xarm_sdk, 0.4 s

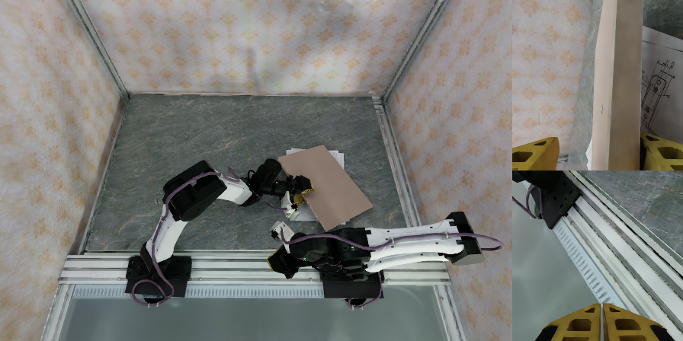R 0 -42 140, 1 71 -70, 65 -54 -54, 0. L 235 -179 78, -3 -95 -31, -20 31 -93, 48. Camera -165 10 949, 49 -1 -87, 1 -100 1
right.set_servo_cartesian([-0.5, -41.8, 139.7, -142.4, -28.0, 30.3])
right.set_gripper_position(0)
left.set_servo_cartesian([235.2, -178.7, 77.9, -108.3, -11.4, -178.2])
left.set_gripper_position(439)

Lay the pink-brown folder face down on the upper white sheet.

right.set_servo_cartesian([-0.5, -41.8, 139.6, -142.4, -27.9, 30.3])
left.set_servo_cartesian([235.8, -180.4, 67.5, -113.1, -13.5, -177.9])
left.set_gripper_position(823)
